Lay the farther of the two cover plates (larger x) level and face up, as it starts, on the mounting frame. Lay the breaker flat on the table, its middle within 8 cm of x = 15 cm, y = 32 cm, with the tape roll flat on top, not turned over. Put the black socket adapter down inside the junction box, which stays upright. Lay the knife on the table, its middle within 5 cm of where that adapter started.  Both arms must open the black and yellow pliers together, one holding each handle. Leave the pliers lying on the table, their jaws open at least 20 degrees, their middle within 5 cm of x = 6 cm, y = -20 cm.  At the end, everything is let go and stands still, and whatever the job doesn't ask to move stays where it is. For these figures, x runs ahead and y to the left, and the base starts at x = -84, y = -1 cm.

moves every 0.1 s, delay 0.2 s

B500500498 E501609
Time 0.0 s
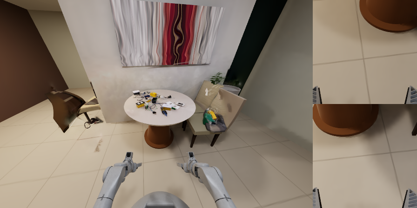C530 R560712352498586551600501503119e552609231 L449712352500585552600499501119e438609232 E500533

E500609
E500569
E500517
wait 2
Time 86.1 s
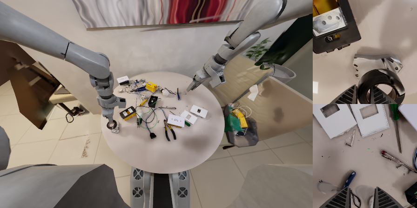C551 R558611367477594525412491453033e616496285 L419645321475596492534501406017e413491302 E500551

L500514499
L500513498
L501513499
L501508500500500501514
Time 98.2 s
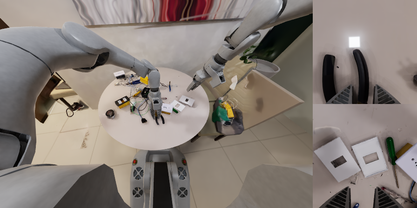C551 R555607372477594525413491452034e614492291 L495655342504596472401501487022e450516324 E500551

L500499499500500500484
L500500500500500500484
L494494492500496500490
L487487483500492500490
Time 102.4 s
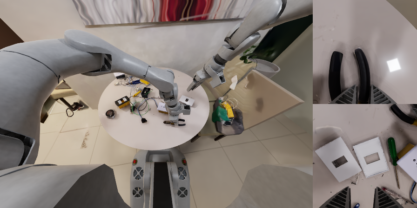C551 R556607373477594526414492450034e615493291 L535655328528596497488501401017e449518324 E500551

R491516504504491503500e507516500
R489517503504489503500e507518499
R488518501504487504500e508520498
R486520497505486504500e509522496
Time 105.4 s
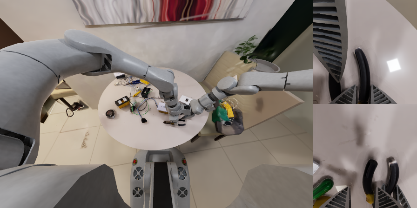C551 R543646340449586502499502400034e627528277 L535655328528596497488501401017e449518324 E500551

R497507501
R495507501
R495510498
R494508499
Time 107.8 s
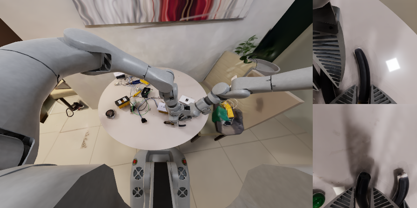C551 R541654339449586499502500400020e624527285 L535655326528596496483501401017e449517324 E500551

R497500504501495500500 L498500499500504500500
R497500503501495500500 L498500500501504500500
R497500503500496501500 L498500499501503501500
R498500502500496501500 L498500499500503501500
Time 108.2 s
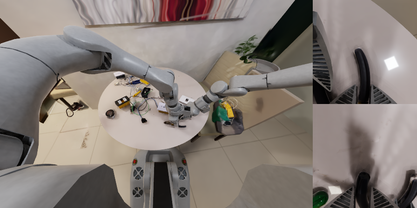C551 R541654341449586497506501400020e623527287 L535655325528596494478500402017e450516324 E500551

R498501502500496500500 L498500499500504500500
R498501502500497500500 L498500500500503500500
R498500502500497500500 L498500501501503500500
R498500502500496500500 L498500500501503500500
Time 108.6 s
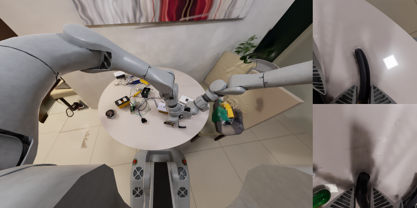C551 R540654342449586495511500401020e622528290 L535655324528596493474500404017e451515324 E500551

R498500502500496500500 L498500500500503501500
R498501502500496500500 L497500500500503501500
R498501502 L498500501
R498501501 L498500501501502500500
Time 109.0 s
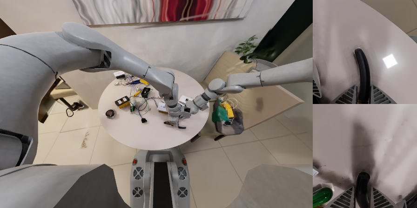C551 R540654343449586492515500401020e620528292 L535655323527596492470500405017e451514324 E500551

R498500501501497500500 L498500500500503500500
R498500502500496500500 L498500499500504500500
R498500503500496500500 L498500500500503500500
R498501501 L498500501
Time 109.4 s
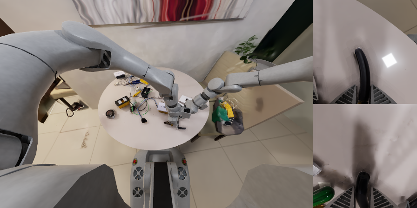C551 R539654344450586491518500402020e620528293 L534655323527596491467501406017e451514324 E500551

L498500501
L498500501
L499500502
L499500502
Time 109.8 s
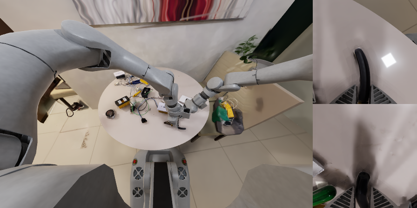C551 R539654344450586490520500402020e619528294 L534655323527596490465500406017e451514324 E500551

hold
hold
R500500500500500500519 L500500501501500501517
R500500500500500500519 L500500501501500500517
R500500500500500500512 L500500500500500500512
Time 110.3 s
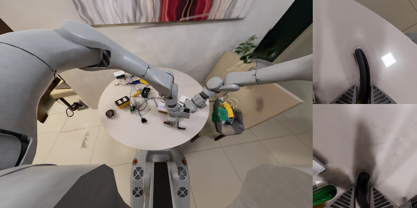C551 R539654344450586490521501402023e619529294 L534655323527596490465500406019e451514323 E500551

hold
hold
hold
hold
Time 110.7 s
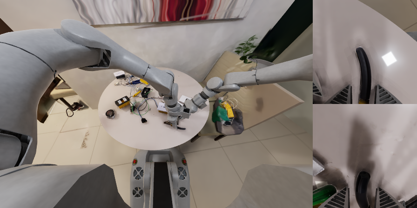C551 R539654344450586490521501402037e619528294 L533655323527596491465501406032e451513323 E500551

R505490501500500500523 L498489500500500500527
R510480502500500500523 L495478502500500500527
R518465505501501500513 L490463504500500500516
R523455507 L487452506
R524449510 L486447508
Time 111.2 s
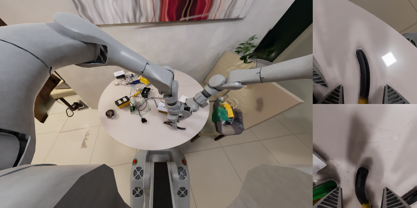C551 R541649343450586489521500402058e620526292 L533649323527596491465501406057e449509323 E500551

R524449510 L485447509
R515469508 L490468506
R505488506e500491499 L496488504
Re498494503 L498499500
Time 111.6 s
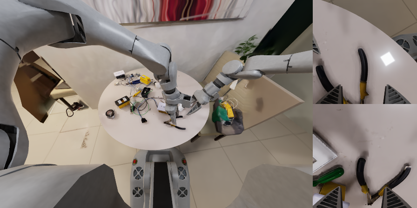C551 R550631345450586490521501402058e625520284 L528630325527596491464501407059e442496319 E500551

R499497503 L498500499
R499498503
R499498502
R499499501
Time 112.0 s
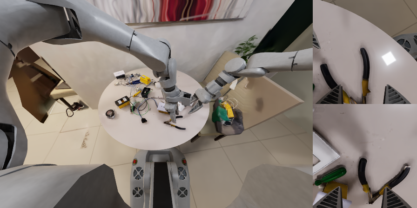C551 R551630346450586490521501402058e625519283 L528628326527596491464502407059e441494319 E500551

hold
hold
hold
hold
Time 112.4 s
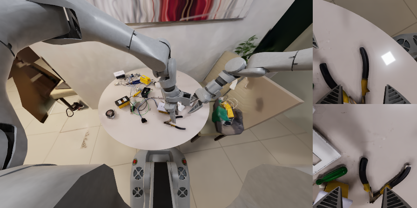C551 R551630346450586490521501402058e625518283 L527628326527596491465501406059e441494319 E500551

hold
hold
hold
hold
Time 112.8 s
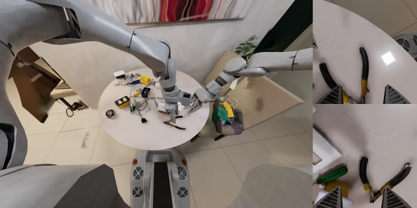C551 R551630346450586491521501402058e625518283 L527628325527596491465501406059e441494319 E500551

hold
hold
hold
hold
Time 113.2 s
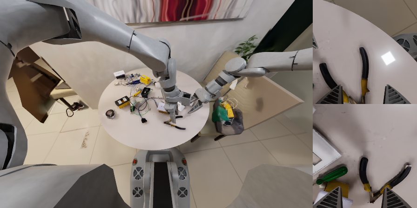C551 R551630346450586490520501402058e625518283 L527628325527596491465501406059e441494319 E500551

hold
hold
hold
hold
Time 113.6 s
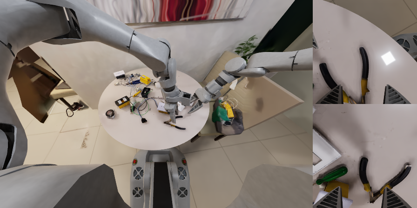C551 R551630346450586490520501402058e625518283 L527628325527596491465501406059e441494319 E500551

done
